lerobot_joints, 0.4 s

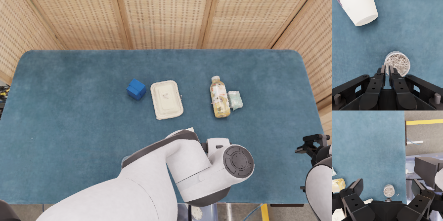R joints -6 -36 -10 -150 -7 114 33, 334 -358 299, -2 0 -100, -100 1 2, 85. L joints -26 17 -25 -133 13 147 -111, 324 -160 82, 0 0 -100, 10 -100 0, 6. Camera 256 -14 853, 36 3 -93, 8 -100 0
{"right_j1.pos": -6.4, "right_j2.pos": -35.6, "right_j3.pos": -10.5, "right_j4.pos": -150.1, "right_j5.pos": -6.7, "right_j6.pos": 113.7, "right_j7.pos": 33.4, "right_grip.pos": 100, "left_j1.pos": -25.9, "left_j2.pos": 16.9, "left_j3.pos": -24.8, "left_j4.pos": -132.8, "left_j5.pos": 12.8, "left_j6.pos": 147.4, "left_j7.pos": -111.0, "left_grip.pos": 8}

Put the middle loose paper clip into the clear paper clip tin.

{"right_j1.pos": -6.4, "right_j2.pos": -35.6, "right_j3.pos": -10.5, "right_j4.pos": -150.1, "right_j5.pos": -6.7, "right_j6.pos": 113.7, "right_j7.pos": 33.4, "right_grip.pos": 100, "left_j1.pos": -27.4, "left_j2.pos": 19.6, "left_j3.pos": -24.0, "left_j4.pos": -131.0, "left_j5.pos": 14.7, "left_j6.pos": 148.0, "left_j7.pos": -112.5, "left_grip.pos": 0}
